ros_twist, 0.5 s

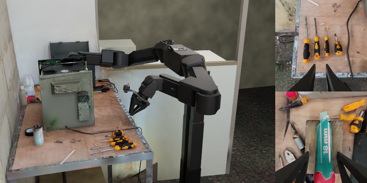R 755 -471 104, 47 -5 -88, -7 -100 2, 51. L 479 305 157, 57 -2 -82, -3 -100 0, 19. Base. Camera 849 1681 783, -26 -90 -34, -96 28 0

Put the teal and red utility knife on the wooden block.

right_twist: {linear: {x: -0.100, y: 0.002, z: 0.062}, angular: {x: 0.00, y: -0.01, z: 0.01}}
right_gripper: {position: 0.052}
left_twist: {linear: {x: 0.000, y: 0.000, z: 0.000}, angular: {x: 0.00, y: 0.00, z: 0.00}}
left_gripper: {position: 0.020}
cmd_vel: {linear: {x: 0.000, y: 0.000}, angular: {z: 0.000}}
